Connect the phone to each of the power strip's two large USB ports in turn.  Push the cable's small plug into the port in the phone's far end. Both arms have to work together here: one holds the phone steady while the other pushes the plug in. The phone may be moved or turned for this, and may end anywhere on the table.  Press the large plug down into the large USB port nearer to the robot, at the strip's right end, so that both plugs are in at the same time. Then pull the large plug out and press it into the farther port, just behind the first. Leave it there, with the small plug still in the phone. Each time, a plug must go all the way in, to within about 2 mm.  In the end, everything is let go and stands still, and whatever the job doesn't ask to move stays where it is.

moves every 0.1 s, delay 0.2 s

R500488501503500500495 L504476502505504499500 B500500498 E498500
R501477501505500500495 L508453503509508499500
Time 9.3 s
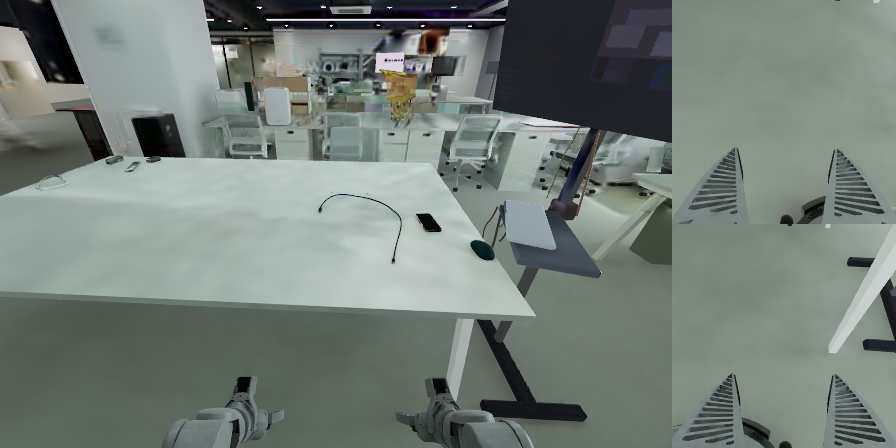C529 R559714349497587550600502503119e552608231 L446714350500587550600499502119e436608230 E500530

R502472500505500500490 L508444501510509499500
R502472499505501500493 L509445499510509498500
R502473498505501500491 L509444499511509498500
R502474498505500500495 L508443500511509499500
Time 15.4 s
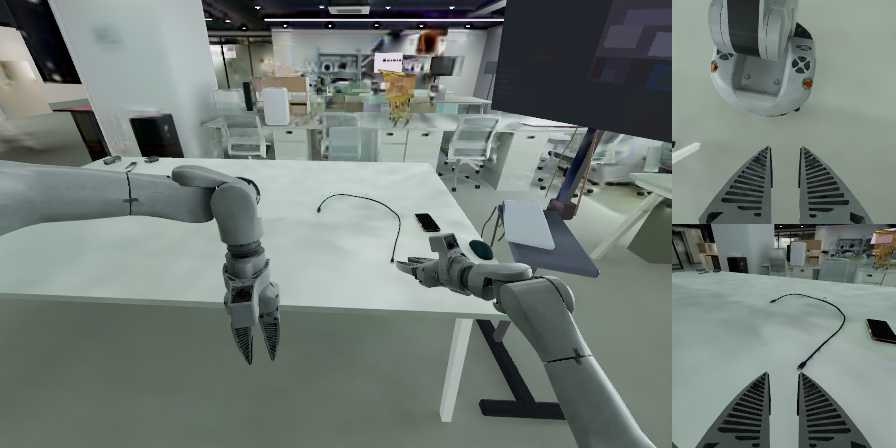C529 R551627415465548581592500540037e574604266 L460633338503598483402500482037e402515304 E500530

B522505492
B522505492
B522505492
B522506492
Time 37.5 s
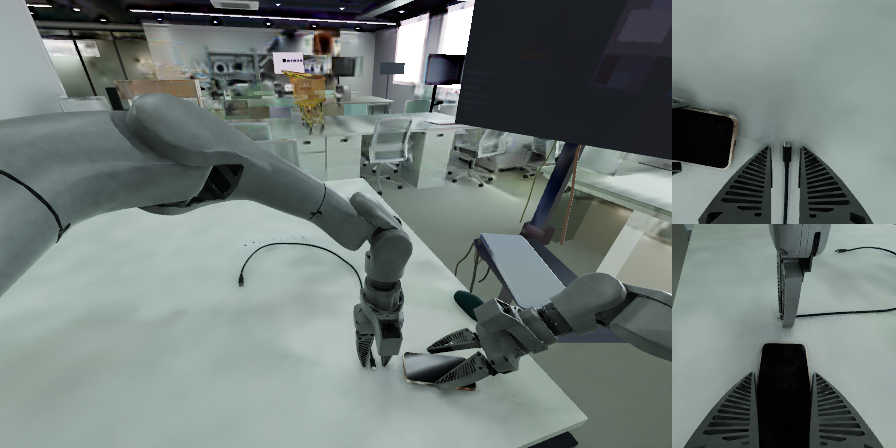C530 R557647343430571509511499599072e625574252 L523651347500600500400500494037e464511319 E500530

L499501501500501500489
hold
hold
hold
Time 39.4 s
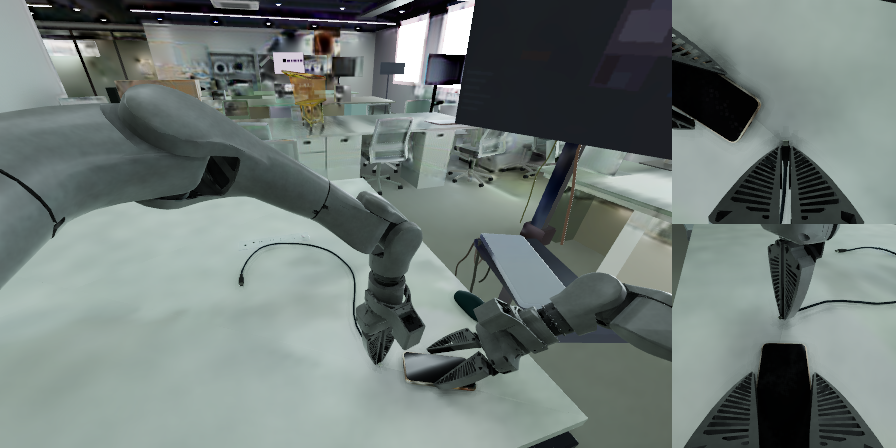C530 R557647343430571508511499599072e625574252 L525647348500600500412500452010e463509318 E500530

L504501496499481500500
L504502496499481500500
L504502497500480500500
L504501498500480500500
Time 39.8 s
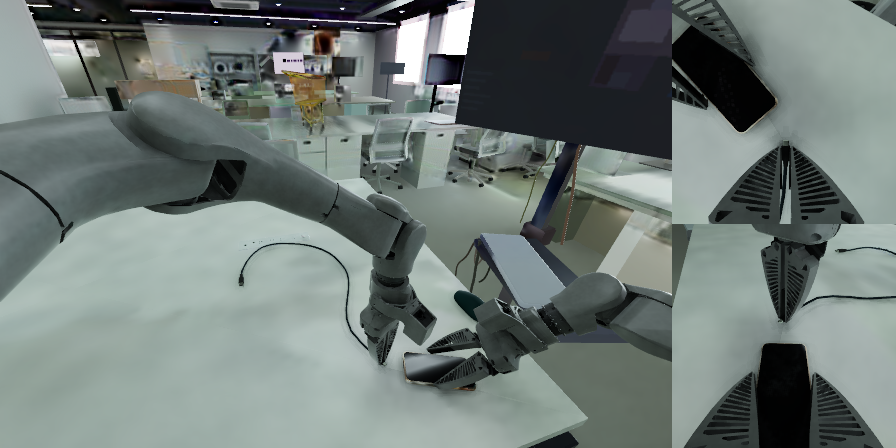C530 R557647343430571508511499599072e625574252 L527647347500600500429500430010e465510318 E500530

L503501497500481501500
L503502497499481501500
L503502497499480500500e501515503
L503502497500480500500e500516503
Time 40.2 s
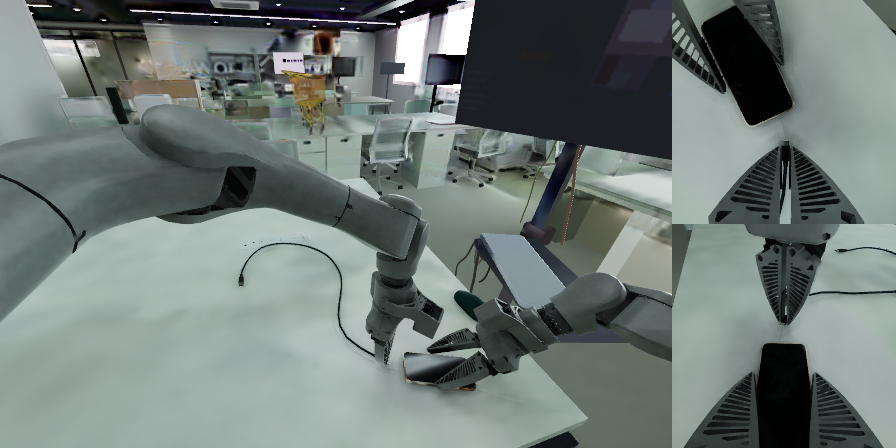C530 R557647343430571508511499599072e625574252 L529647347500600501451501413010e466513319 E500530

L501504495499480500500
L502505496499481500500
L504506495499482501500
L507509494499490501500e514507497
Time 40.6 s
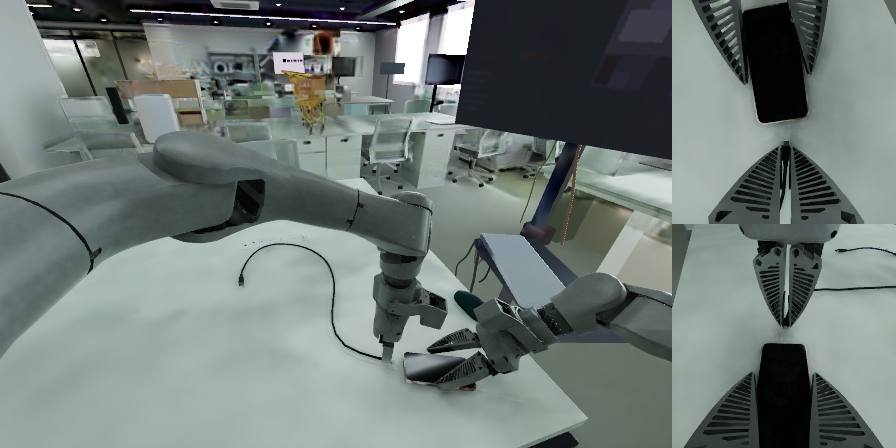C530 R557647343430571508511499599072e625574252 L531647347501600501477501403010e467518319 E500530

L509511493498497500500e517502496
L509504498
L505500500
L502500499
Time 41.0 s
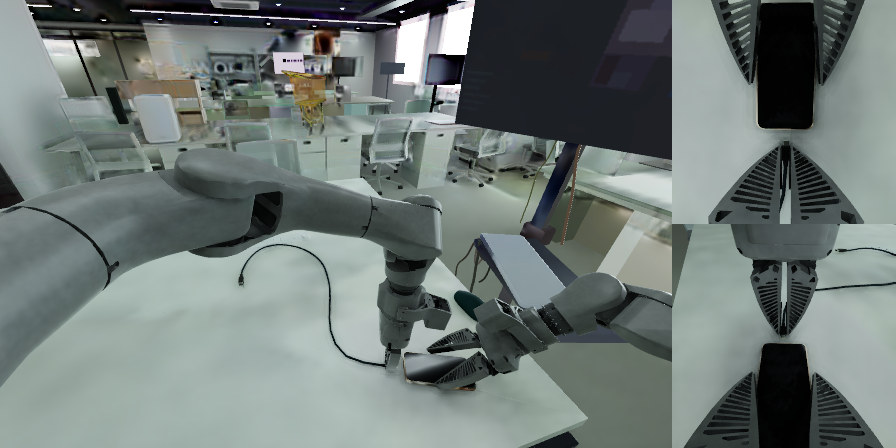C530 R557647343430571508511499599072e625574252 L533650346500600500490500401010e471522318 E500530

L502500498
L502499498
L501499498
hold
hold
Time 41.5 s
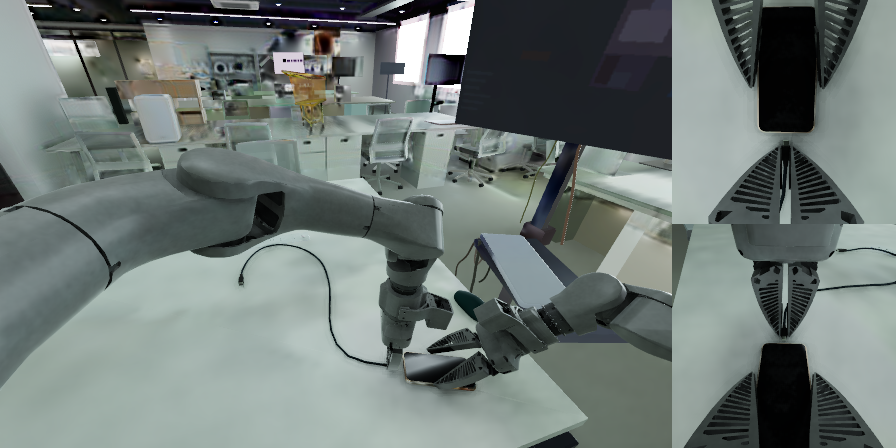C530 R557647343430571508511499599072e625574252 L534650346500600500490500401010e472521318 E500530

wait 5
L503500501
L505500501
L506500501
L506501501e512495496
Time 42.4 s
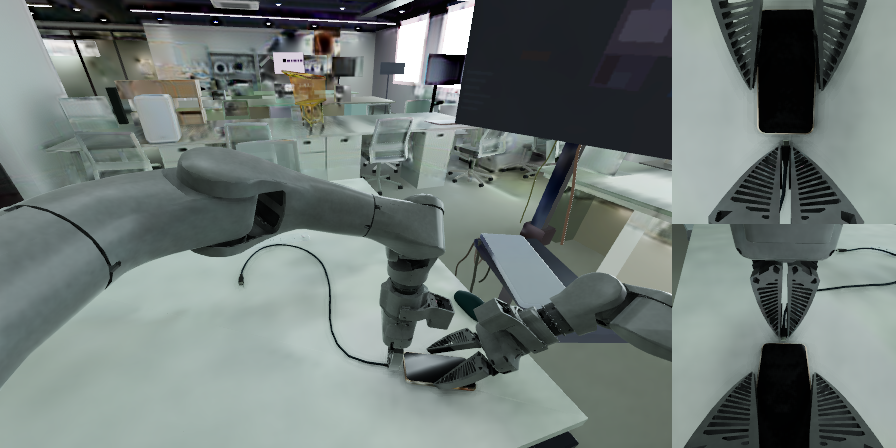C530 R557647343430571508511499599072e625574252 L535650345500600500490500401010e473521318 E500530

L504501501e511494496
L505499503
L503500502
L503500501
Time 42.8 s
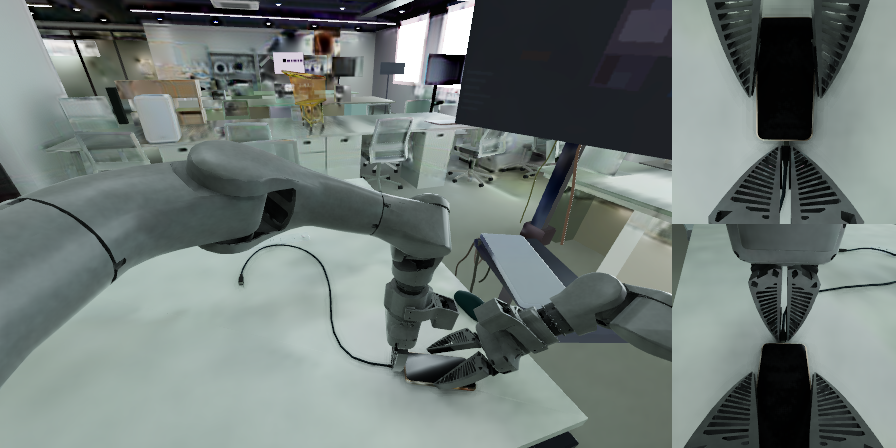C530 R557647343430571508511499599072e625574252 L536650345500600499490499401010e475520317 E500530

L503500501
L502500501
L502500501
L502500501e504497499
